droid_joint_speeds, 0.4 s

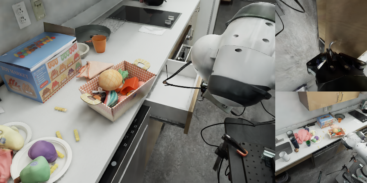R joints 16 60 -56 -138 147 140 -48, 284 -436 86, 35 -48 -80, 86 -17 48, 9. Camera 446 450 819, 16 -75 -65, -98 -21 0

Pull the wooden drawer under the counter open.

[0.02, 0.02, 0.01, 0.06, 0.00, 0.06, 0.04, 0.73]
